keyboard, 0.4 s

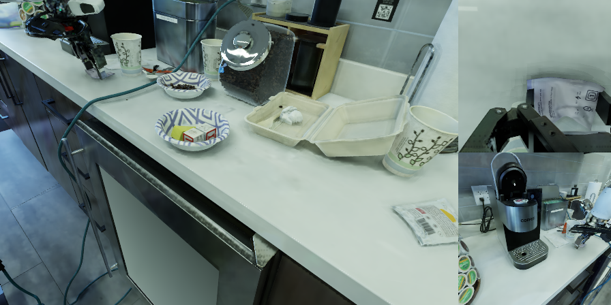R -386 293 802, 14 98 15, -78 1 63, 64. Camera 302, 4 57 82, 100 -7 0

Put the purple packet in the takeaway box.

> d45 r18 s22 e2 x40
